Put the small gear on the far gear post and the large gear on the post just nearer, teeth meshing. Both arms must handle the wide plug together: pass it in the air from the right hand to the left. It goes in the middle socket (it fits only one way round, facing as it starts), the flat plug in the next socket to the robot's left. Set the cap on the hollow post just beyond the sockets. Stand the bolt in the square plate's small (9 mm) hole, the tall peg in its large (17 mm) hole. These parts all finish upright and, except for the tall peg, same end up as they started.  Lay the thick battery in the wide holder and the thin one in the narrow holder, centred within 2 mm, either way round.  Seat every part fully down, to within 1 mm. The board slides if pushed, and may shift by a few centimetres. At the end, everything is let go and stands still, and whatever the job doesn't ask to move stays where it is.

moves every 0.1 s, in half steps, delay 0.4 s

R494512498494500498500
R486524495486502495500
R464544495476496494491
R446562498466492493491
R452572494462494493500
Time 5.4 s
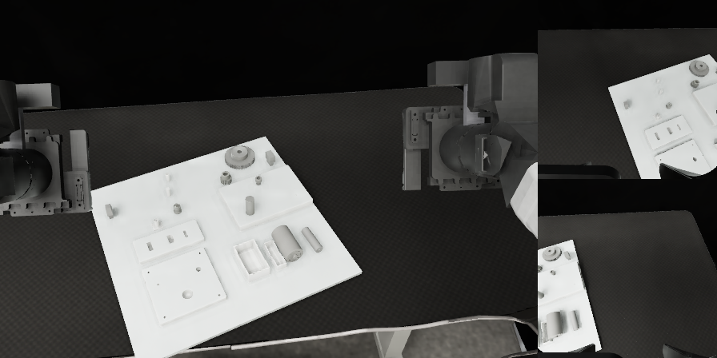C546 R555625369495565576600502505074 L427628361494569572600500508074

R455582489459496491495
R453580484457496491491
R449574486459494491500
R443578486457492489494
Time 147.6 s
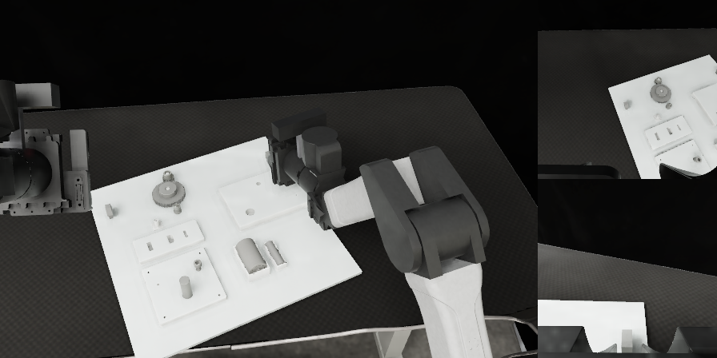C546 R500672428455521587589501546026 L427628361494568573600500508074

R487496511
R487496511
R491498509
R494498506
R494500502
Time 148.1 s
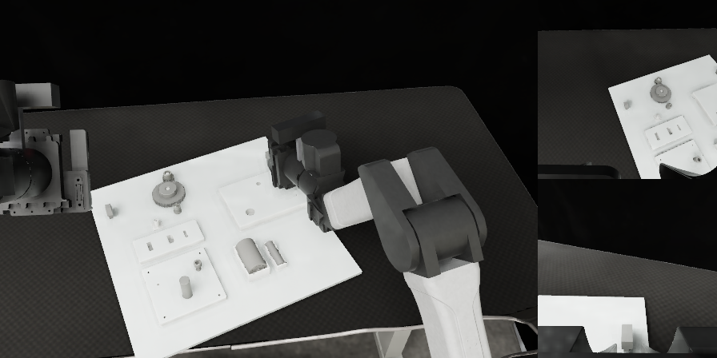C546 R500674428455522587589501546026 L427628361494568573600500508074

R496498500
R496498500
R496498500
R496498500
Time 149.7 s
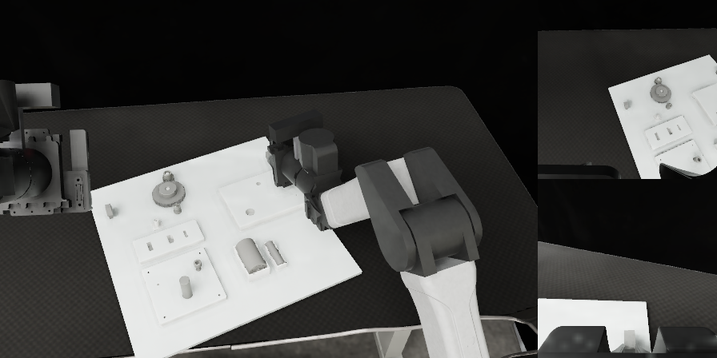C546 R499674430454520587589500546010 L427628361494568573600500508074

hold
R502492496494500498491 L500500500500500500494
R507484492488500497491 L500500500500500500494
R509456493490502497491 L502508502496486498500
R511428493490502497491 L504514502490472495500
R509398491500506500491 L517522509486468495485
R504370494510510505491 L529526516481468492485
R502360496517512507491 L533522519482468495500
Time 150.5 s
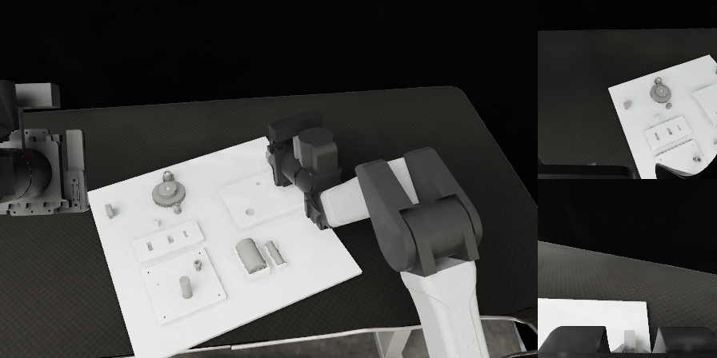C546 R499674430454521586589501547010 L427628361494568573600500508067

R486394469514512507491 L535518519482468495489
R474432442508512507491 L539518517482468495482
R470464425504512506491 L537520517480470494495
R468484417502512506491 L537522517480472494494
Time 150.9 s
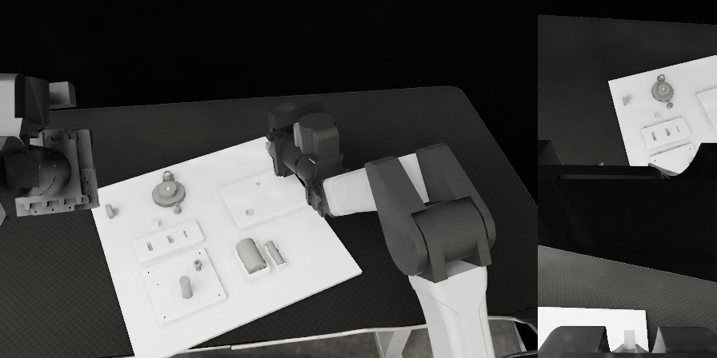C546 R499664429455521587589500546010 L431632363488573567598499518052

R472482420501516508491 L537522515478472496487
R478472422503518508491 L539522515478472496500
R480462424507518511491 L541520517480474496500
R480456426509516513491 L541520519482476497500
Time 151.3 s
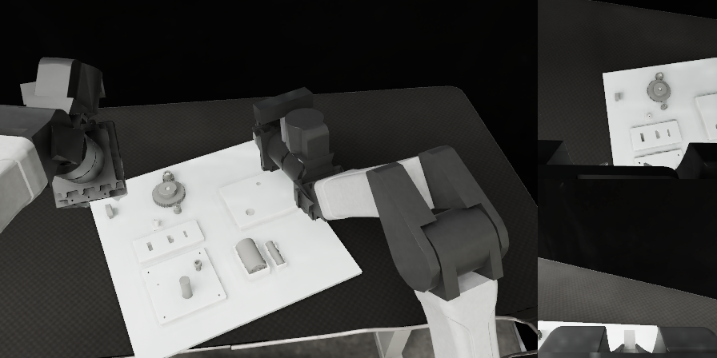C546 R492656422455517588589498546010 L439635367483579559596498529034

R480460426509516513491 L539520519484478499500
R477470428505516510491 L537518521488484499500
R473476428503514508491 L535518521490488499500
R473480430499510508491 L533518521492492499500
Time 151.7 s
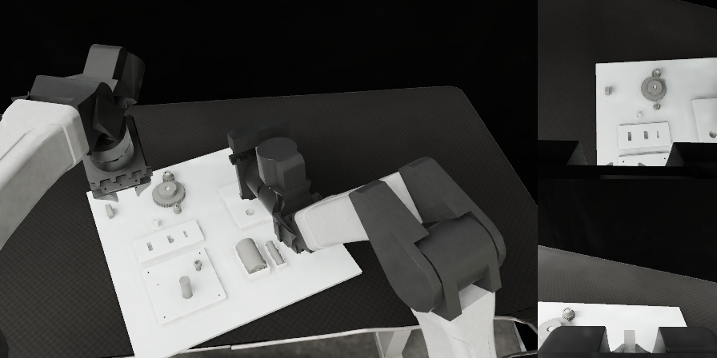C546 R484659409456518588589498545010 L446638372480584550592499538027

R473478440499510508491 L535520521492494499500
R476474452499512508491 L535522519490496499500
R484472467500514506491 L529520514492496499500
R486470475501512508491 L523518510492496501500
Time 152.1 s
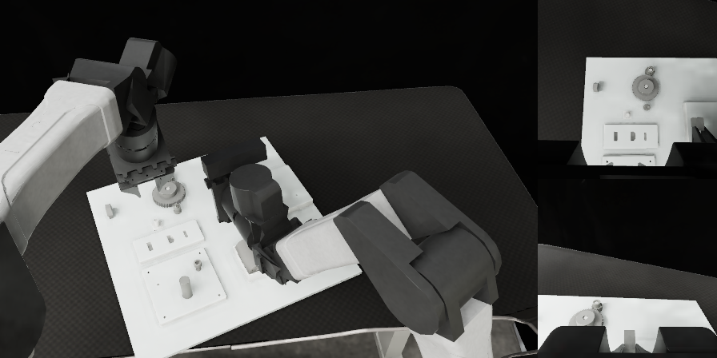C546 R475660397456517588589497545010 L452641377479587545590499544027

R489468485501510508491 L520516506494496502500
R491468491501508508491 L517512507
R490468493499508508491 L515512507
R490472493499508508491 L512512505496498502500
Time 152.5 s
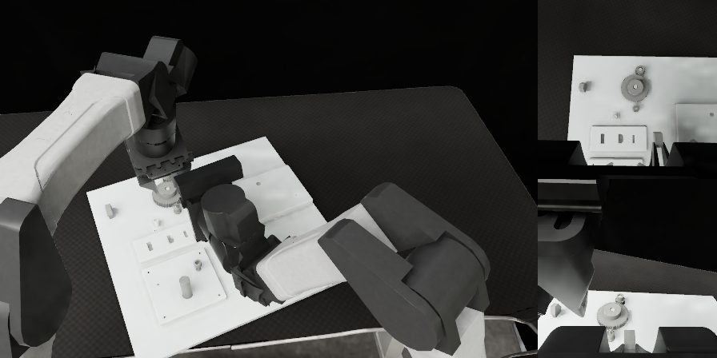C546 R467660388456517588589497545010 L457644381479588543590500544027

R492478493498506506491 L510510505
R495484492498506504491 L510510505
R497488492496506504491 L512510507
R497492492496506504491 L512510505
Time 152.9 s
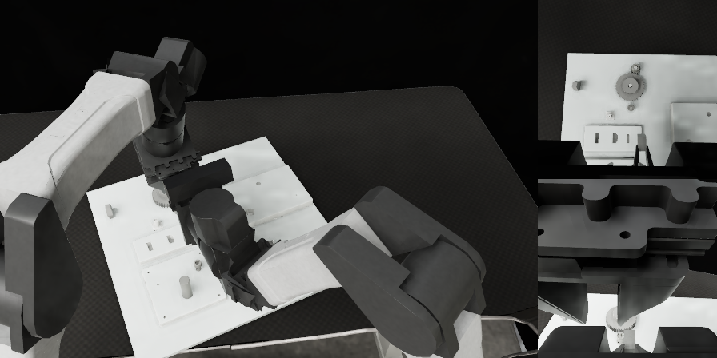C546 R464658387456515588589498545010 L460645382480589542590500544027

R500494494496506502491 L510510503
R506496496496508502491 L506508500
R510500499494508502491 L504508498
R510500501494508502491 L504506498
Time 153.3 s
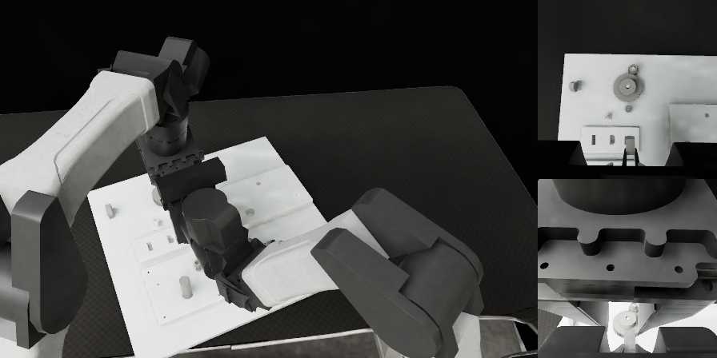C546 R461656385454513588589499546010 L460645383480589542590499544027

R510500499494508502491 L504506498
R510500499494508502491 L504506500
R510502499496506500491 L502504500
R506498498
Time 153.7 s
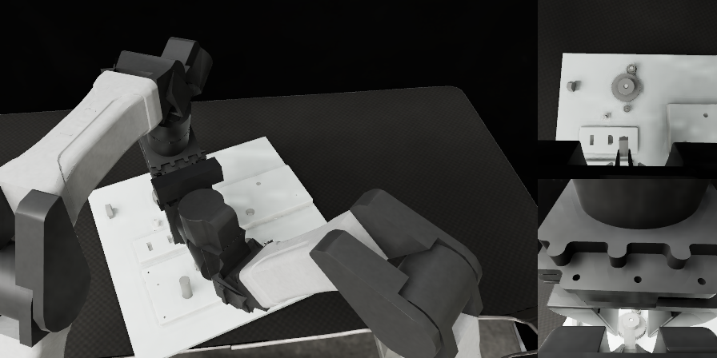C546 R460655385454512588589499546010 L461646384480589542590500544027

R504492498
R502490498
R500488498
R500488500
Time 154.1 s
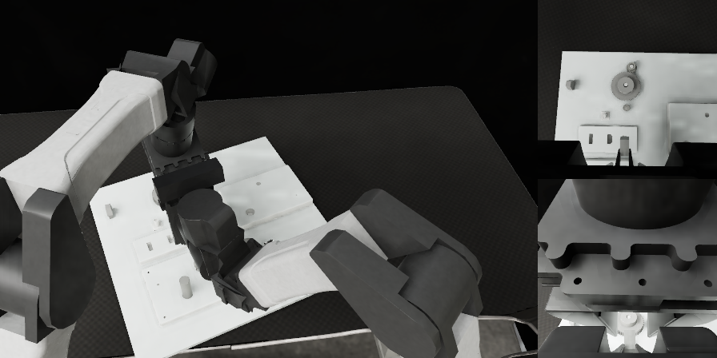C546 R461656385457514589590500544010 L462647384479589540589501545027

R500488500
R500490500
R500498500
R500506500
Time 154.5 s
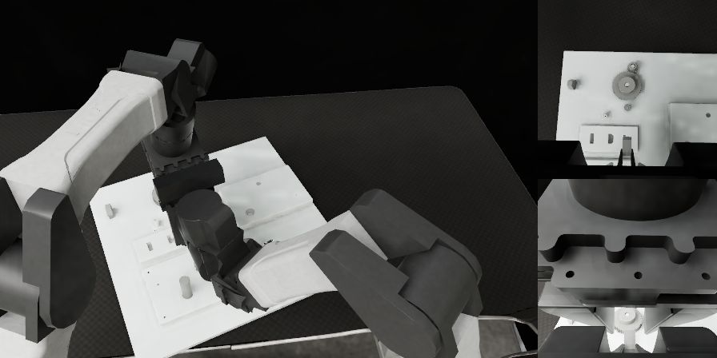C546 R461657385457515589590500543010 L462647384478589540589501545027

R500508500
R500508500
R500508500
R500508500
R500508500
